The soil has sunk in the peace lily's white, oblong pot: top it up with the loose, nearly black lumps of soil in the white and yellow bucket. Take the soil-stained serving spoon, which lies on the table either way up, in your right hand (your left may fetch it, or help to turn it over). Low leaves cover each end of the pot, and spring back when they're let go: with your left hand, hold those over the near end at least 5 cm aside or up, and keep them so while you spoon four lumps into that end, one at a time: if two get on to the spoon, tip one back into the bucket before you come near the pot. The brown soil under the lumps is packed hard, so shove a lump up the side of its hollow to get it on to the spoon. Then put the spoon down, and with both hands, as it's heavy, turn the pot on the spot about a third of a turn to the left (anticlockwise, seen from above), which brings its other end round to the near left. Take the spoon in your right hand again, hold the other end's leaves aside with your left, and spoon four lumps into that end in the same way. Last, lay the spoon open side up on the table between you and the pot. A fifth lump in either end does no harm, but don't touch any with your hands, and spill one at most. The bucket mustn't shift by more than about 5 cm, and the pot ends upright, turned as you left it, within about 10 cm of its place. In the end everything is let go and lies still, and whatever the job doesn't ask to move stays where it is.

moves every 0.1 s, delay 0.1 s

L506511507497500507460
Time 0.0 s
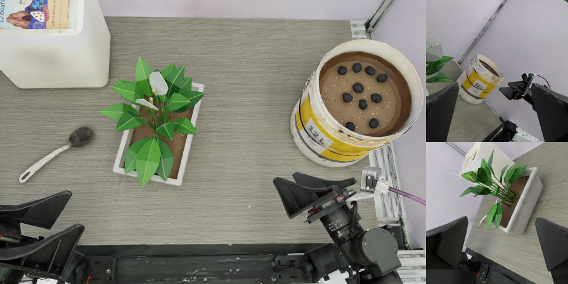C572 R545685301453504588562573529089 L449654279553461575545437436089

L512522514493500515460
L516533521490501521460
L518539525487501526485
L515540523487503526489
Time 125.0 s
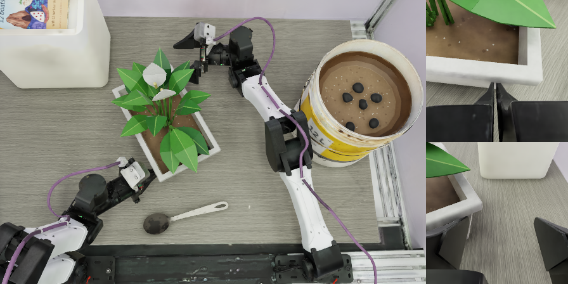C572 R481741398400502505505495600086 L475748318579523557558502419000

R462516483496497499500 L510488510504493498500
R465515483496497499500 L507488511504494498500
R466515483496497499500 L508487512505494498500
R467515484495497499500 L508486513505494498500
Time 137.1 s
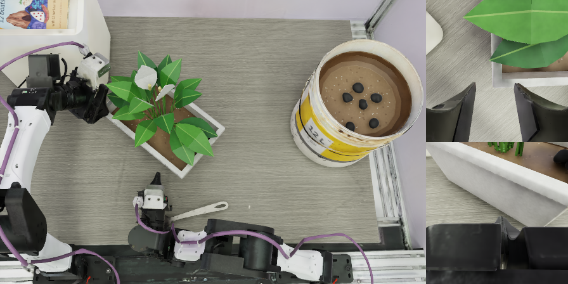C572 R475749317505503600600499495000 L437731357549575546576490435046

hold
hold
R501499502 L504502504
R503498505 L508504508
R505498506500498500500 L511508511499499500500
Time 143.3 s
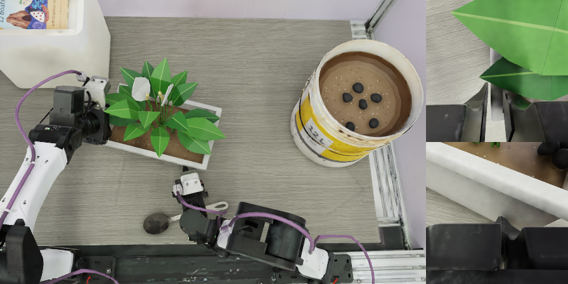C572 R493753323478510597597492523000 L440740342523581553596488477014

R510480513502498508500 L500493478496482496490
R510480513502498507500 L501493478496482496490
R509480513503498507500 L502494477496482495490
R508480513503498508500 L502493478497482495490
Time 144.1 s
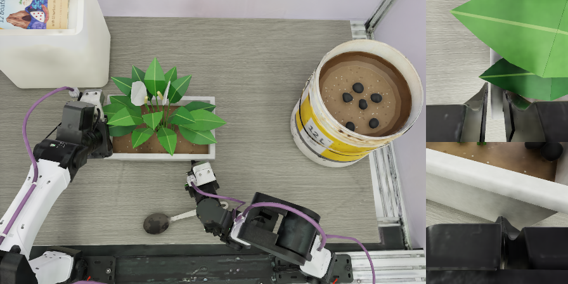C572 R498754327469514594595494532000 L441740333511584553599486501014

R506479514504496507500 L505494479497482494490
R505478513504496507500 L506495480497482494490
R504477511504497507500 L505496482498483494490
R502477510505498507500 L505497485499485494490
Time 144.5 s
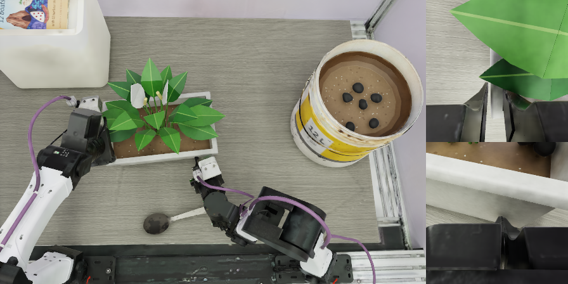C572 R500754330465515593593495536000 L442740328506585552598486513014

R501477508505498507500 L504498486499486494490
R501477508505497506500 L504499487499487494490
R501477507505497506500 L505500487498487494490
R501477507505497507500 L505501487498487494490
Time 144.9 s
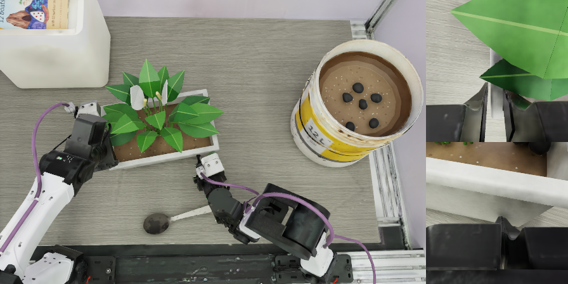C572 R501754331463516591592495539000 L443740325502585552597485520014

R500478505505499507500 L504501489498489494490
R498478504505499507500 L503501491498490494490
R498478504506500507500 L502501493498491494490
R498477504506500507500 L502501493498492494490
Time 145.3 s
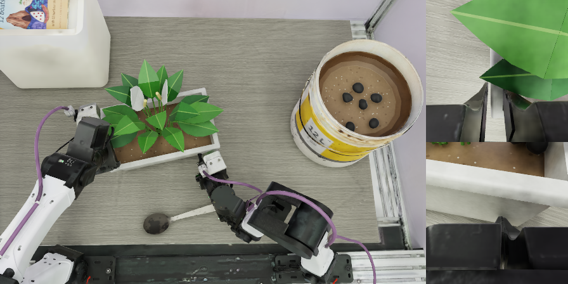C572 R502754332462516591592495540000 L444740324501585552596485523014

R498477504506500507500 L502501493498492494490
R498478503505500506500 L503501493498492494490
R497481503505500506500 L503501493498493495490
R497486502503500505500 L502501495498494496490
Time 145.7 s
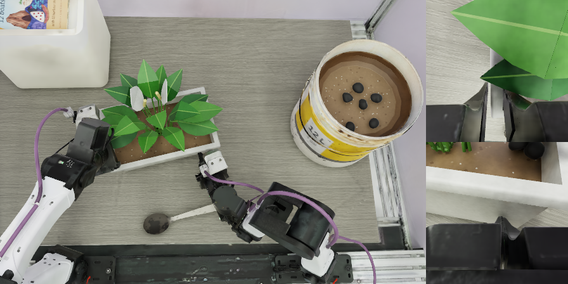C572 R502751332461513591592497540000 L444740324501585552595483525014

R498493502502500503500 L502501496498496497490
R499498501 L501500498499497498490
hold
hold
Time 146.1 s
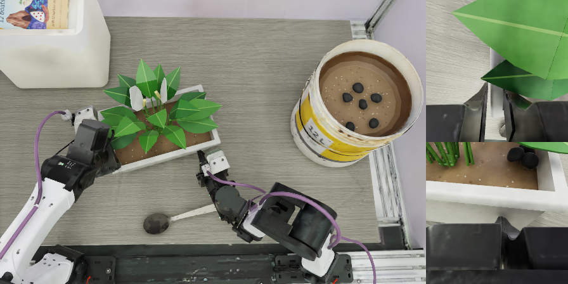C572 R501748333461509591592499540000 L445740323502586552594481529015

R500503500
R500503500
R500503500
R500503500
R500503500
R500503500
R500503500
R502503495 L499500502
R503503490 L498500504
R503503490 L498500504500500500530
R504503492 L499500503500500500530
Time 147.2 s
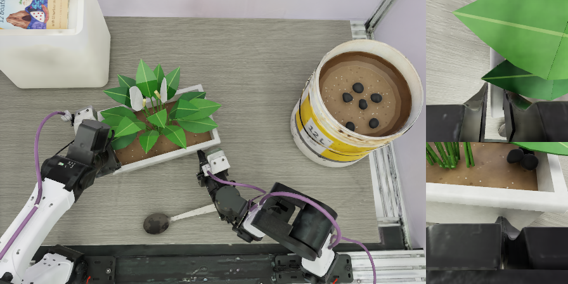C572 R501748333461509592592499540000 L445740323502586551593480530015

R503504493 L499500504500501501527
R503505493 L500497509503504502500
R503505493 L500497510504505502500
R503505493 L500497510504506503500
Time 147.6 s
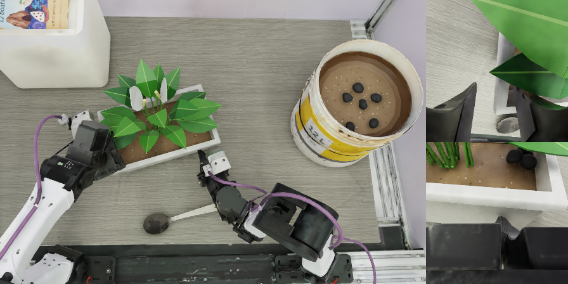C572 R502748332461509592592499540000 L445741321501588548591480535044

R502504494 L500497510504505503500
R500499482499494499500 L500490508507504503500
R500495469500488500500 L501483505510501504500
R499493464500485500500 L501478503512500503500
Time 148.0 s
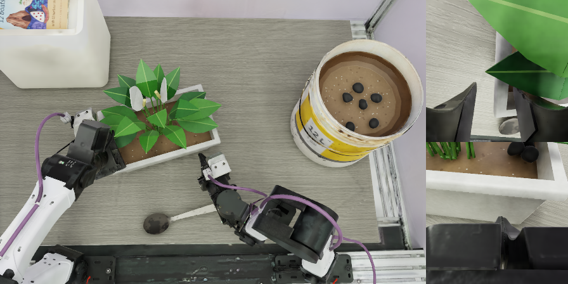C572 R503749329460511591591498541000 L445741321501587548593481532044

R492492464500479501500 L503468495518497505500
R487492467500476501500 L504462486523494507500
R488494475500479500500 L501470486519493506500
R487494474500476499538 L487482484511495498500
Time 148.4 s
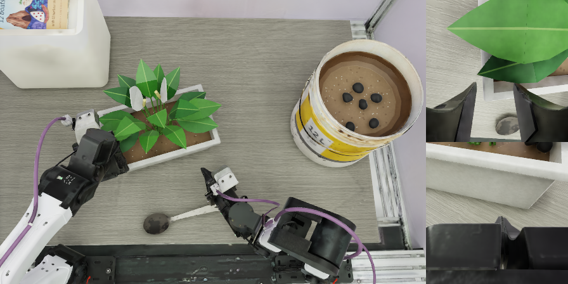C572 R503747318444512582583499556000 L450730318502576565595478523044

R487496474500473498538 L472494486502497491500
R489500472499470497532 L467499484498502485500
R490502472498469496500 L475497482497509481500
R489503471498468495500 L486498483497516479500
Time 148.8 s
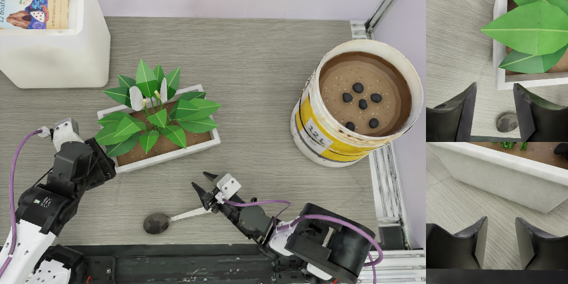C572 R501744312429510570570499571038 L440727316504573568590468529044

R489504469498467495500 L494501484496521477500
R489504469498466495500 L499501487496523476460
R491507470498467494500 L502501489497524475460
R491508470498467494500 L505499493498524474469
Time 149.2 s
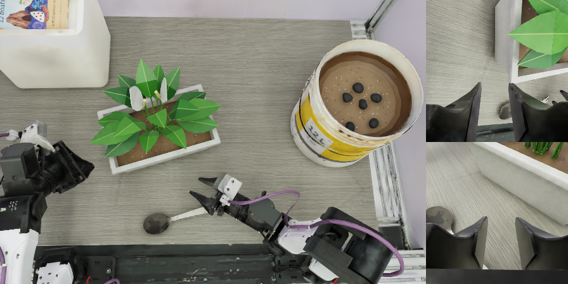C572 R499741307414511549550499587038 L431727314523573565583451525016

R491505470499467495500 L505493497501523473500
R490502472499467497500 L505486504504522473500
R490499474500467498500 L504483509506520473500
R490499475500467498500 L503483513506519473500
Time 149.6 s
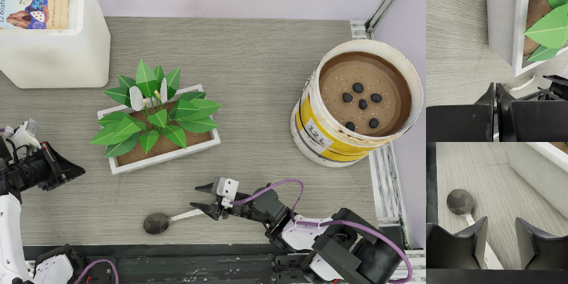C572 R497742301404515525525499597038 L429731315550568553571432519000

R491501474501467498500 L503483515506517473500
R492505475501467499500 L503484518505516472500
R494509477502469499500 L503484519504514472500
R497512482500476498500 L505483513504510478500
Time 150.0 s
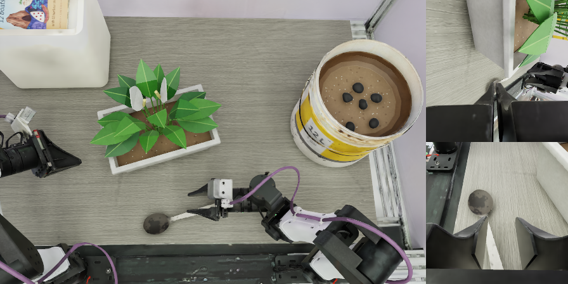C572 R494740296401514499499496600038 L426731321572554544555417510000

R498516486499482498500 L506482510504507482500
R499517490498487498500 L507480506504504485500
R499520494497490498500 L505481507503503487500
R499517497498492498500 L505484507501502488500
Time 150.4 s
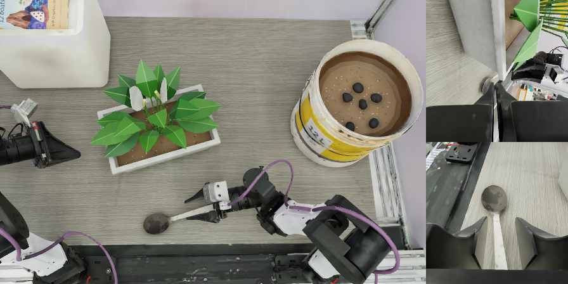C572 R493744292402516485484497599038 L426731325582542539544410504000

R499512499499493500500 L505485506500502489500
R498509501500493501500 L505485506500502489500
R498510501500493501500 L505485506500502489500
R498510501499494500500 L506486505500502489500
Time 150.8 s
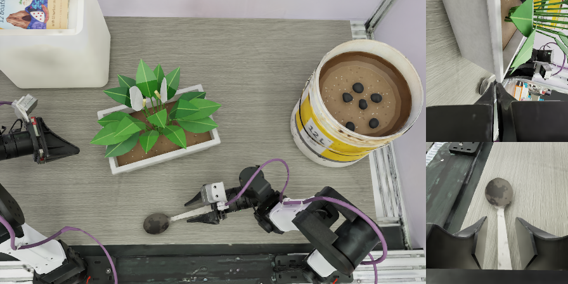C572 R493748291403517481480499598038 L425731328585538536539408503000

R499507501500494501500 L507485503500501490500
R499504501500495501500 L507485502500500492500
R500503500500496501500 L508484501500500493500
R500502501499496501500 L507485501500500494500
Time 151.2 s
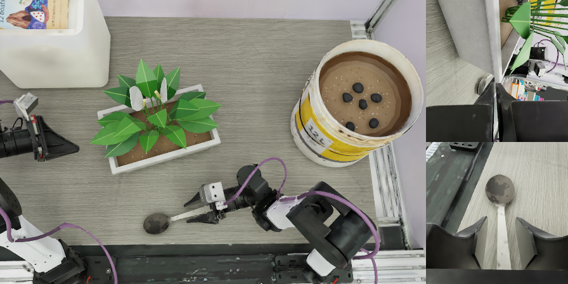C572 R492750291404518479478499598038 L425731329587534535535407503000

R500502501499496501500 L507485501500500494500
R500502501499496501500 L506486501499499494500
R500502501499497501500 L506488501499499495500
L504492500499499496500
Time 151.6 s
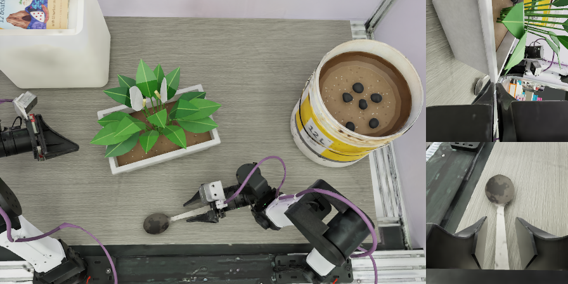C572 R492750291404517477476499597038 L426729329588531536533406502000

L503495500
L501497500
hold
hold
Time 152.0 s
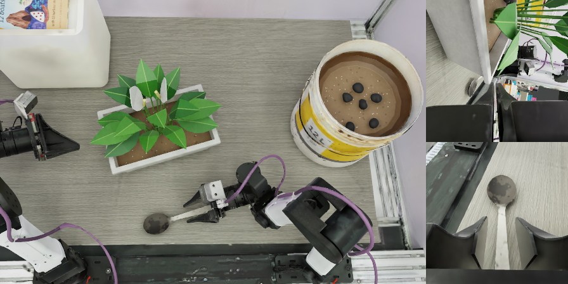C572 R492750291405516475474499597038 L426727329589529536529404504000

hold
hold
R499507500
R498514500
R498513500
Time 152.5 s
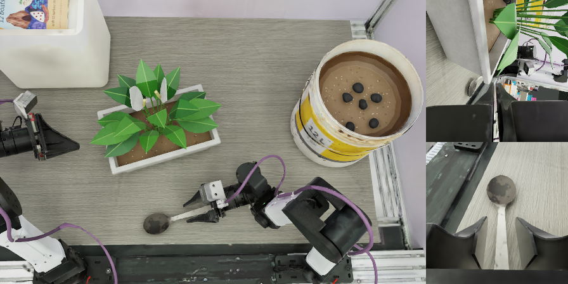C572 R492751291405516475474499597038 L426727329589529536529404504000

R498512500
R497507501
R497508502
R498507501
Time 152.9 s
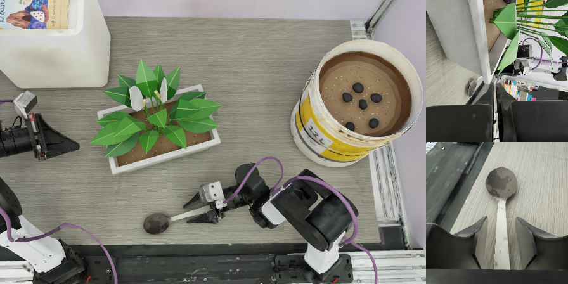C572 R492756291405516475474500597038 L426727329589529536529404504000

R498505501
R498504501
R498507501
R499509501
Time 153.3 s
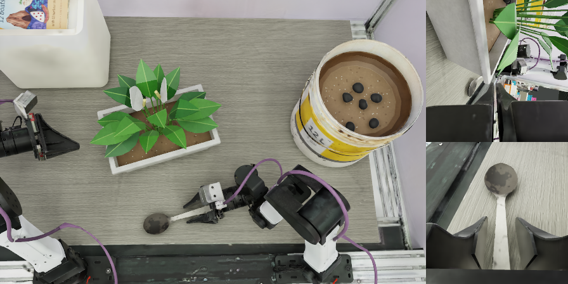C572 R492758291405516475474499597038 L426727329589529536529404504000

R499507501
R498502501
hold
R500502500
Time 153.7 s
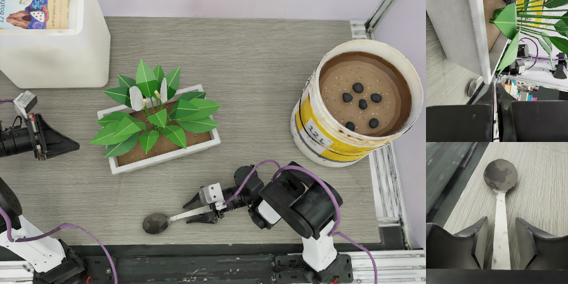C572 R492759291404516475474498597038 L426727329589529536529405503000

R500502499
R500502499
R500502499
R500502500
R500502499
R500502499
R500502498
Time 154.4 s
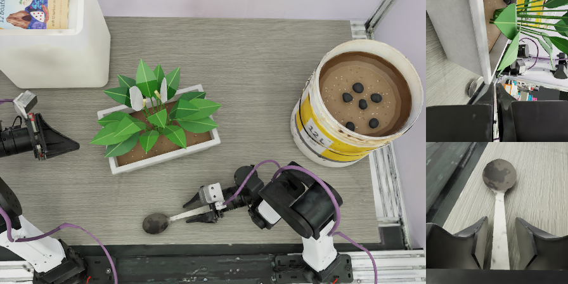C572 R491759292404516476475498597038 L426727329589529536530405503000

R500502498
R500502498
R501502498
R501502498
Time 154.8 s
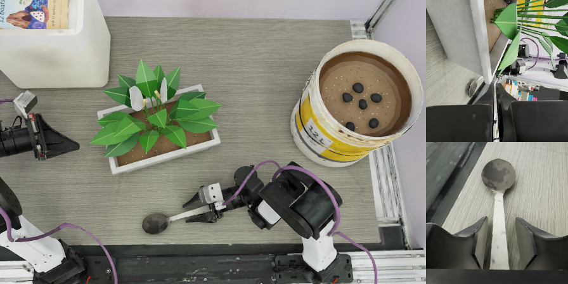C572 R491759292404516476476498597038 L426727329589529536530405503000

R501502498499499499462
R501502498499499499462
R501502498499499499475
R501502499499499499486
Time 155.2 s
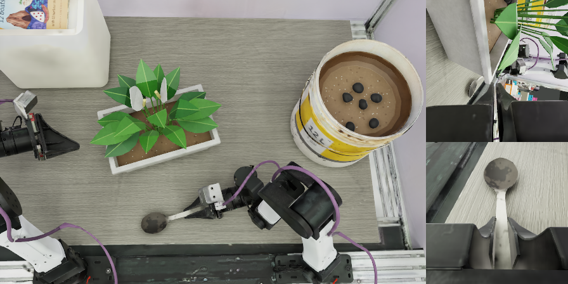C572 R491759292404516476475498597015 L426727329589529536530405503000

R501502499499499499486
R501502499499499499486
R501502499
R501502499
R501501499
hold
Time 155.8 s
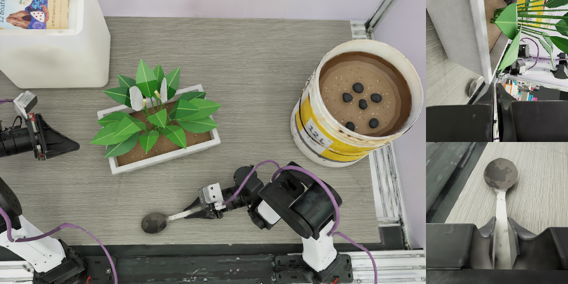C572 R491759292404516476475498597015 L426727329589529536530405503000

R510489494497505494490
R519477489494510487490
R526456487493517483490
R525438491496521483490
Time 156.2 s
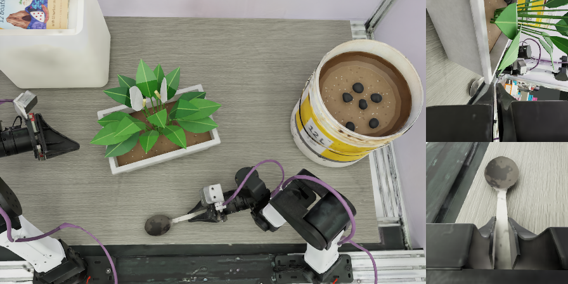C572 R495756289405522478479505598015 L426727329589529536530405503000

R527435498498524483490
R533444500495527481490
R536450507494528481490
R539450511494527483490
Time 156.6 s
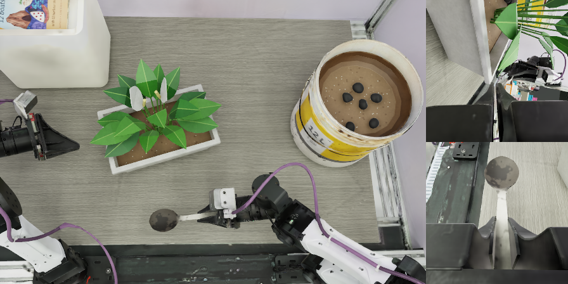C572 R501731287405530497497501600015 L426727329589529536530405503000

R543450515495526485490
R546447519496525488490
R551446526497525490490
R553446530498525492490
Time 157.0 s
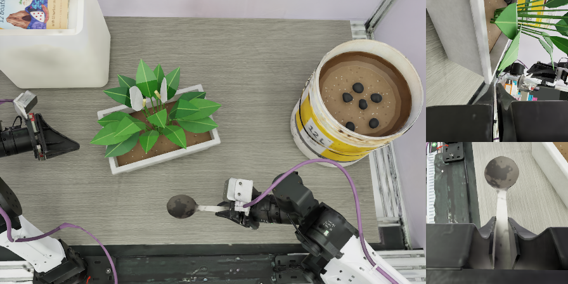C572 R513713289411542515518503598015 L426727329589529536530405503000

R555447531499523493490
R554449531500522493490
R554452531500521494490
R553453530500519495490
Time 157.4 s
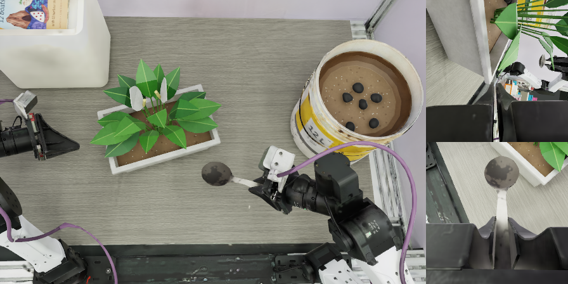C572 R530696300422549538545503589015 L426727329589529536530405503000

R546461526500515497490
R539466522501512498490
R533471517503509499490
R522475511505506500490
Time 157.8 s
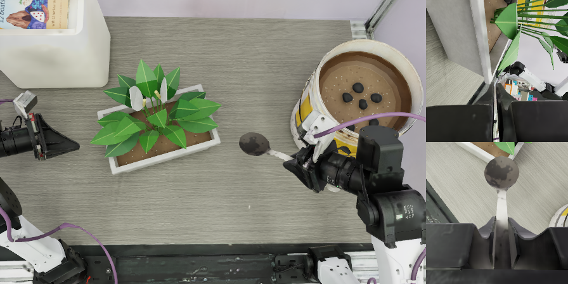C572 R547686310435557551564505576015 L426727329589529536530405503000

R524473513507506501490
R527474517508508501490
R533471522508510501490
R528475520509508500490
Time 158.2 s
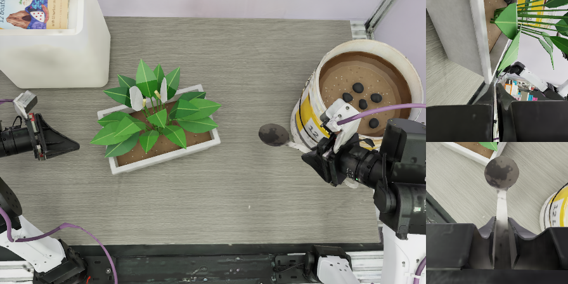C572 R556681313442558557573506569015 L426727329589529536530405503000

R528477519509507500490
R530480520509508499490
R537479523510511499490
R532481522510510499490
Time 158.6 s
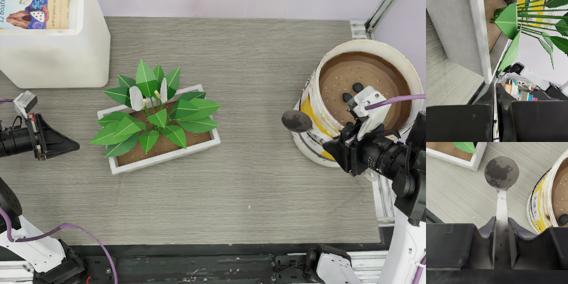C572 R566678317449557564581505559015 L426727329589529536530405503000

R532483523510510498490
R534483524510510498490
R541483528511512497490
R537483527511511497490
